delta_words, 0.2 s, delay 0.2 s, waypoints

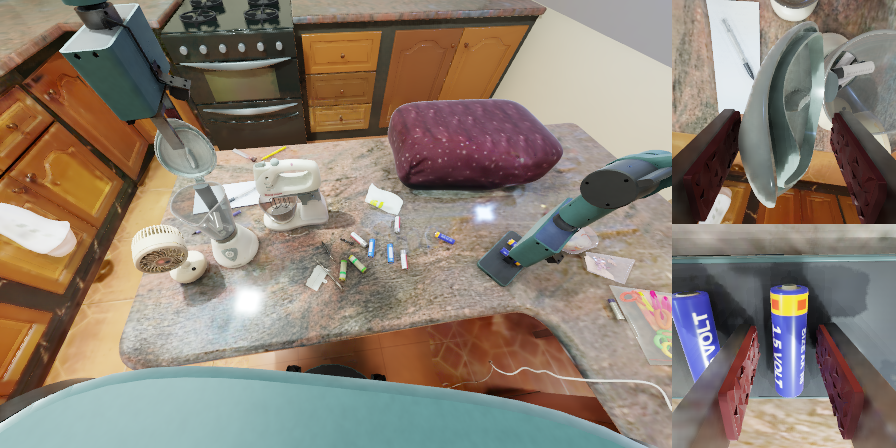R 430 497 238, 0 100 1, -79 1 -62, 25. L -267 237 339, 0 100 0, 25 0 -97, 41. Base. Head 5 57. Camera 523, 0 84 55, 100 -1 0

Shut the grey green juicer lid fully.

R right 1 up 3 near 2 tipright 1 close 1 L right 3 up 9 near 15 cw 1 close 3 B500500500 E499499
